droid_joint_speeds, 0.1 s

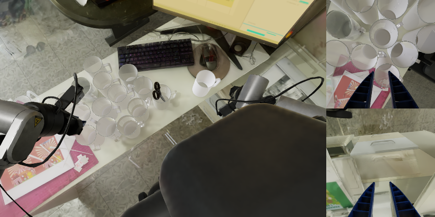R joints 9 -53 22 -116 159 -78 30, 202 -410 -16, 9 -26 -96, 99 9 7, 30. L joints -58 73 -49 -106 -94 -78 -78, 393 222 201, 10 -20 -98, -84 -55 2, 28. Camera 132 32 889, 22 -12 -97, -49 -87 0

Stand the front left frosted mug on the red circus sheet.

[0.00, 0.00, 0.00, 0.00, 0.00, 0.00, 0.00, 0.71, 0.06, -0.06, -0.16, 0.19, -0.23, -0.05, -0.12, 0.73]
